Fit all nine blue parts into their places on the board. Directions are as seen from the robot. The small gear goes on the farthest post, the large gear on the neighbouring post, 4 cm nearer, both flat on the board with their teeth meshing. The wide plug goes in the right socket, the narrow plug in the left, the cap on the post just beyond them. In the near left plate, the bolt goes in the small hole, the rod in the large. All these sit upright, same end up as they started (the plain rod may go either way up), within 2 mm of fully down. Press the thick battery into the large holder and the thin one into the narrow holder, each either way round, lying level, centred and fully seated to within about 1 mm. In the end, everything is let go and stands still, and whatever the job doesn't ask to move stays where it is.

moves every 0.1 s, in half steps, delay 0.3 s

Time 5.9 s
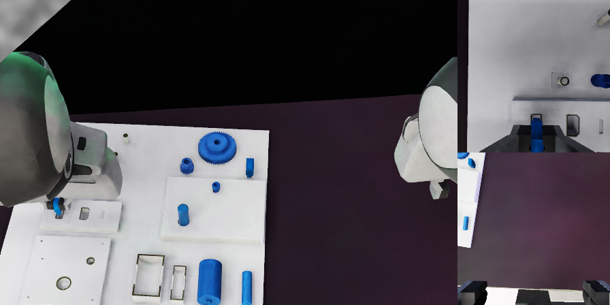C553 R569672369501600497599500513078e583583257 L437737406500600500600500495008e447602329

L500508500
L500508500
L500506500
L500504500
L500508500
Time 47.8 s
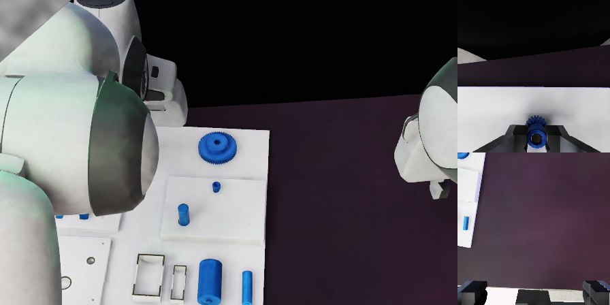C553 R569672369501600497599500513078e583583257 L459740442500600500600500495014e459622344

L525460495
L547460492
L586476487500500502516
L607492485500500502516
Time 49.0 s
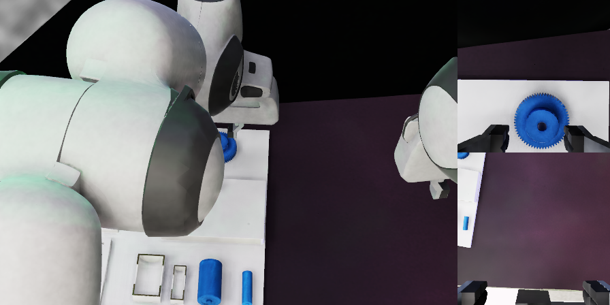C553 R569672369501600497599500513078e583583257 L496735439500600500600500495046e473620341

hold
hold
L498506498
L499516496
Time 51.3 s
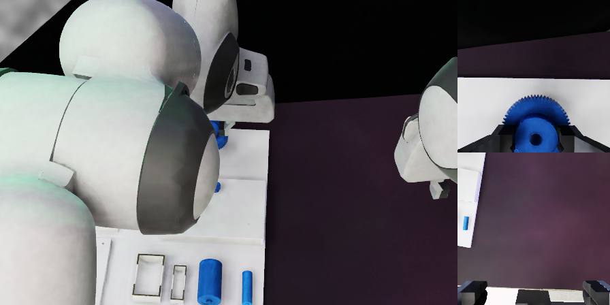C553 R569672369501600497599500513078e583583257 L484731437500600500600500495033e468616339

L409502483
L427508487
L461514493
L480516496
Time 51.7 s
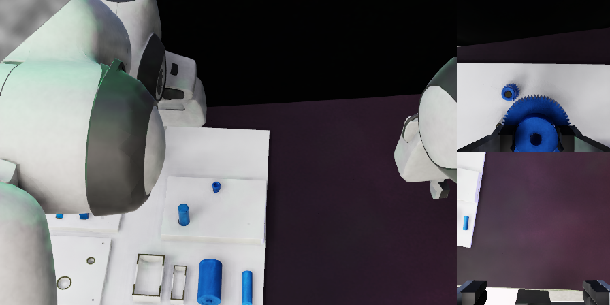C553 R569672369501600497599500513078e583583257 L462731434500600500600500495033e461613338

L496512500
hold
hold
hold
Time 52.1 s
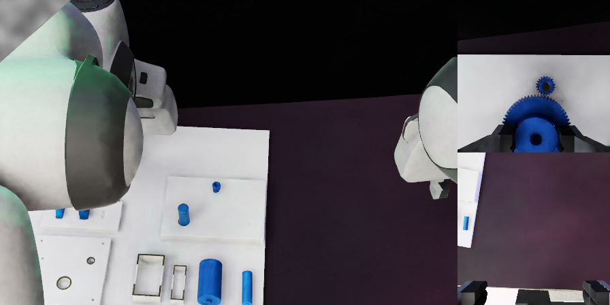C553 R569672369501600497599500513078e583583257 L456734433500600500600500495033e457613338

hold
hold
hold
hold
hold
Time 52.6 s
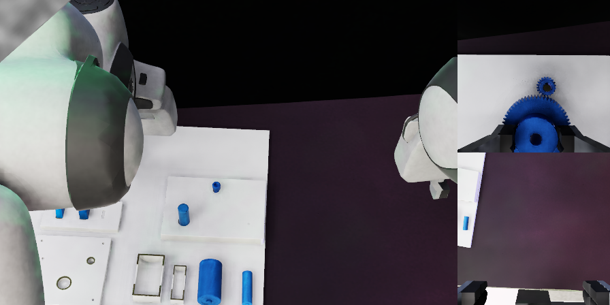C553 R569672369501600497599500513078e583583257 L456734433500600500600500495033e457613339

L500502498
L500504498
L500506498
L500506500
L500506502
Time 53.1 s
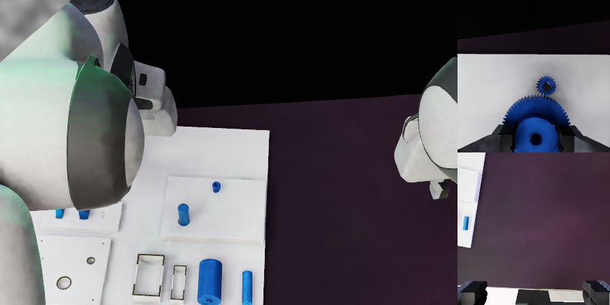C553 R569672369501600497599500513078e583583257 L456734433500600500600500495033e458613339

L500508502
L500512502
L500514502
L501516504
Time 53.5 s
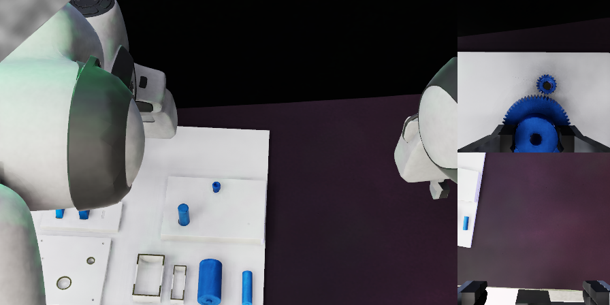C553 R569672369501600497599500513078e583583257 L456735432500600500600500495033e458613339

L502516502
L500516502
L500516502
L500510502
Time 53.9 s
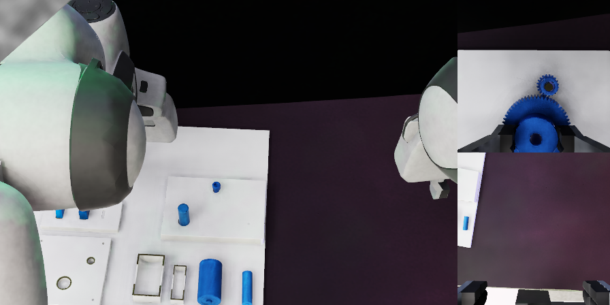C553 R569672369501600497599500513078e583583257 L456738432500600500600500495033e458615340

L500506502
hold
hold
hold
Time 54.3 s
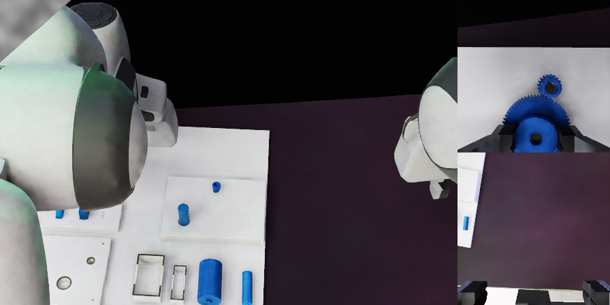C553 R569672369501600497599500513078e583583257 L456740432500600500600500495033e458616341

L500500502500500498514
L500498502500500498509
L502488502500500500509
L502476500
L513460496
L518452488
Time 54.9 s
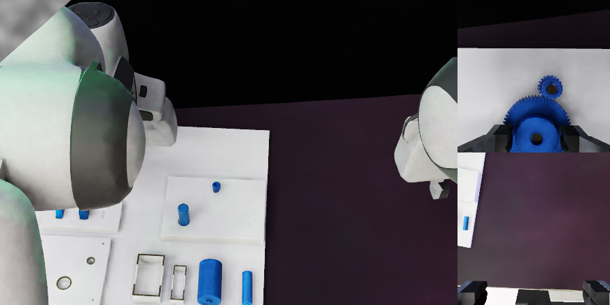C553 R569672369501600497599500513078e583583257 L456739433500600501600500495042e458615340

L552464474500500502494
L577480461500500502494
L605496453500500500491
L609500451500500500493
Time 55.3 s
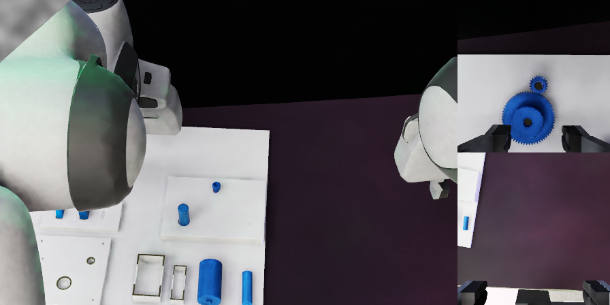C553 R569672369501600497599500513078e583583257 L461731431500600500600500495036e460611337

L598500456500498500492
L588500459
L566504468
L552508474
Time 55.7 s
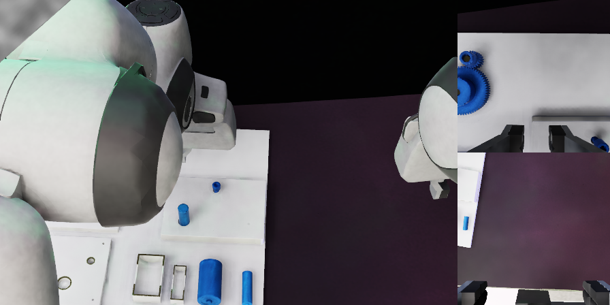C553 R569672369501600497599500513078e583583257 L486731421501600500600499495024e468606332

L528512487
L515514494
L502510498
hold
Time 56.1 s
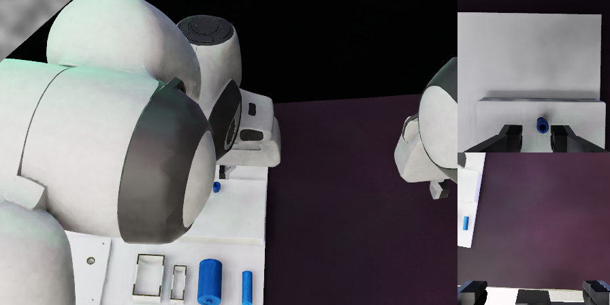C553 R569672369501600497599500513078e583583257 L496732416501600500600499495023e472606331

hold
hold
hold
L500510498
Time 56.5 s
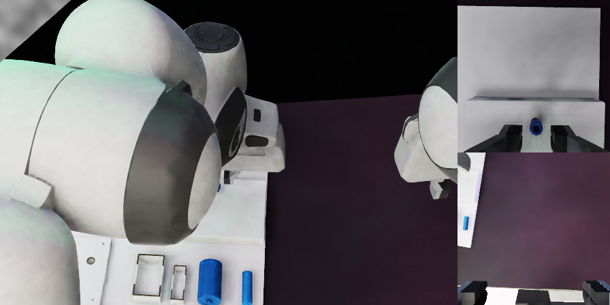C553 R569672369501600497599500513078e583583257 L496734416501600500600499495023e473606331

L500520498
L500528500
L500528502
L500516504
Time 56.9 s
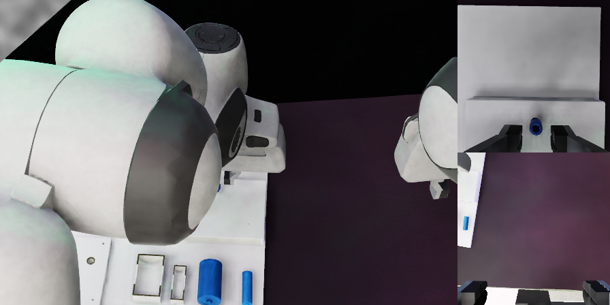C553 R569672369501600497599500513078e583583257 L496735416500600500600500495023e473607332

L500506502
L502500502500502500476
L500500500500502500476
L500500500500500500489
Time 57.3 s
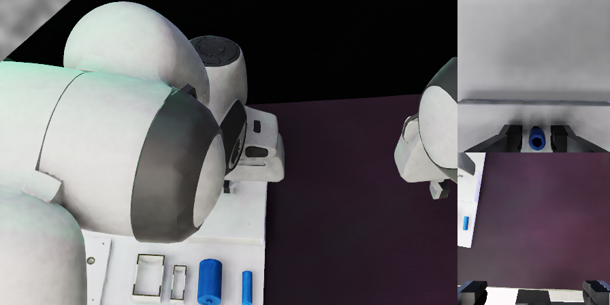C553 R569672369501600497599500513078e583583257 L496739416500600500600500495017e473609333

L500500500500500500489
L500500500500500500489
hold
L500488500
L500476500
L500452500
L498436498
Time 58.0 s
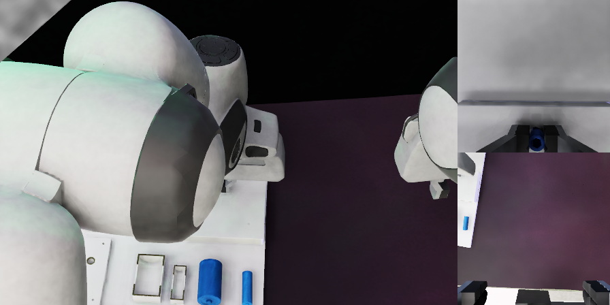C553 R569672369501600497599500513078e583583257 L496739416500600500600500495011e473608332

L476446481
L456462468
L422488448
L407494436
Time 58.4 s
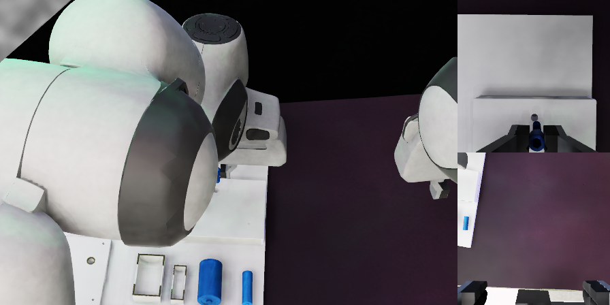C553 R569672369501600497599500513078e583583257 L493726414500600500600500495011e470601327

L396498427
L396498427
L402498431
L404500431
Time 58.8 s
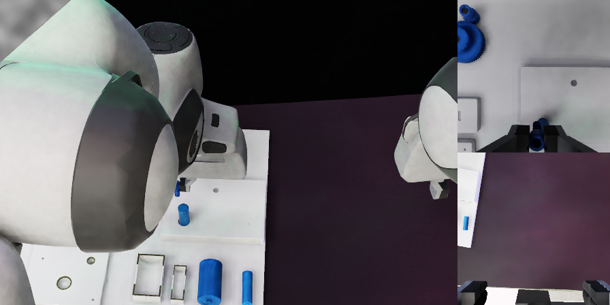C553 R569672369501600497599500513078e583583257 L476725403500600500600500495011e464595320

L422510444
L437518454
L469536478
L485546492
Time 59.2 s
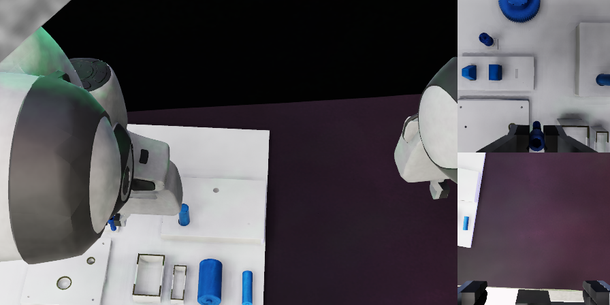C553 R569672369501600497599500513078e583583257 L456726389500600500600500495011e457590315

L500542502
L502528502
L500506502
hold
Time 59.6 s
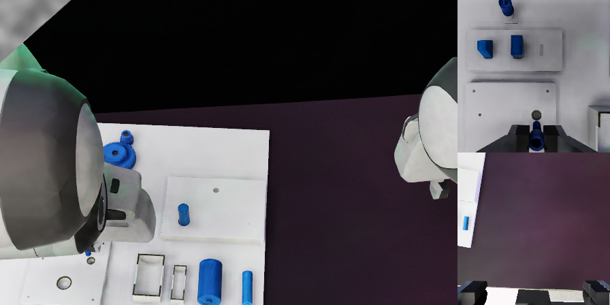C553 R569672369501600497599500513078e583583257 L452735386500600500600500495011e455591317

hold
hold
hold
L500504502
L500506502
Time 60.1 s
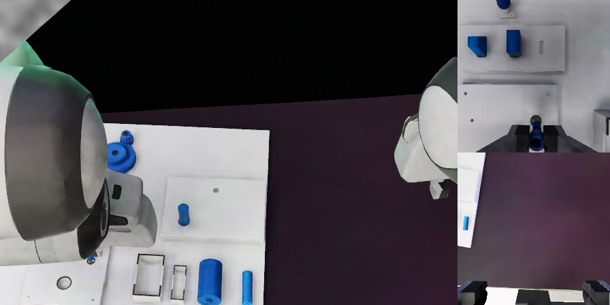C553 R569672369501600497599500513078e583583257 L451735386500600500600500495011e455593319

L500508502
L500506500
L500506500
L500506500
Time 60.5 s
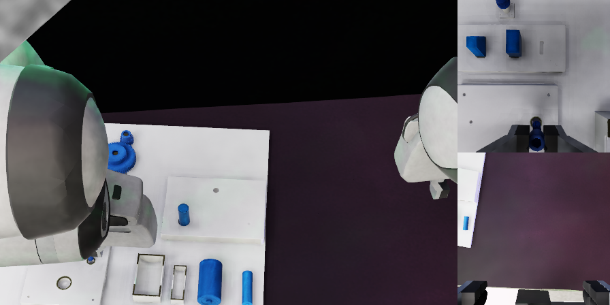C553 R569672369501600497599500513078e583583257 L451736386500600500600500495011e455593320

L500508502
L500510502
L500512502
L500512500
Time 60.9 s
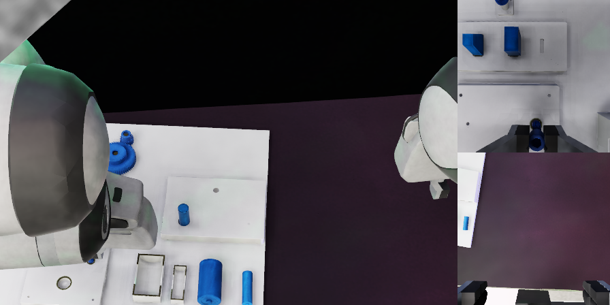C553 R569672369501600497599500513078e583583257 L451737386500600500600500495011e455594321

L500506500
hold
hold
hold
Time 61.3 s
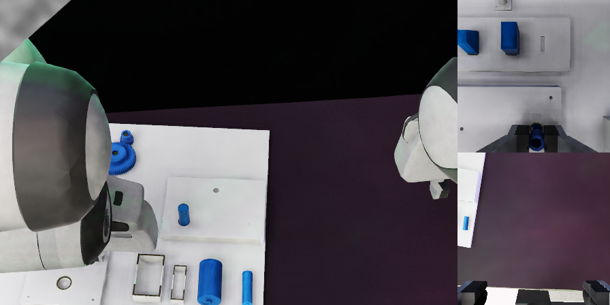C553 R569672369501600497599500513078e583583257 L451739386500600500600500495011e455595322

L500500500500500500514
L500498500500500500509
L500486500500500500508
L500474500
L509458495
L517452492
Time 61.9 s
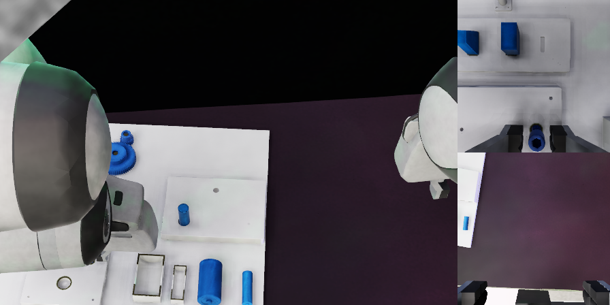C553 R569672369501600497599500513078e583583257 L452738386500600500600500495019e455593320

L555464483500498502509
L585480478500498502509
L612496472500498502518
L616500472500496502514
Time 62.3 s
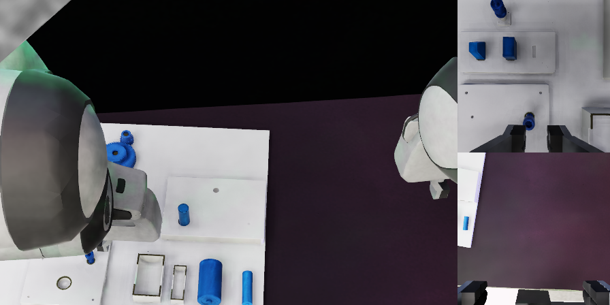C553 R569672369501600497599500513078e583583257 L459729384501600500600499495024e459590315

L606498475500496502511
L598498478
L573504483
L558510487
